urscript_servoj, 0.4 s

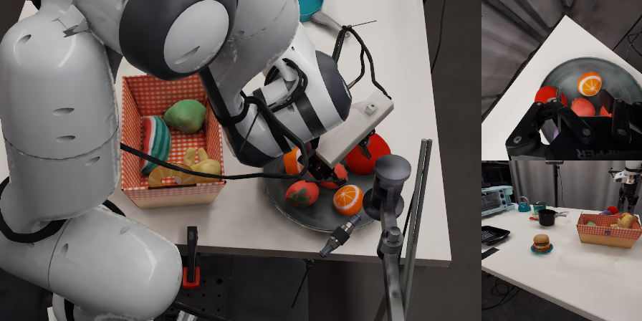R joints -23 11 -26 -145 -67 165 -22, 316 -374 105, -5 -43 -90, -62 72 -31, 67. Camera -388 -197 1107, 58 1 -81, 2 -100 0
servoj([-0.4002, 0.1998, -0.4510, -2.5373, -1.1621, 2.8742, -0.3781])
rq_move(61)

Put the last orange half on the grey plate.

servoj([-0.4077, -0.0920, -0.4351, -2.6115, -0.4635, 2.6479, -1.1252])
rq_move(6)
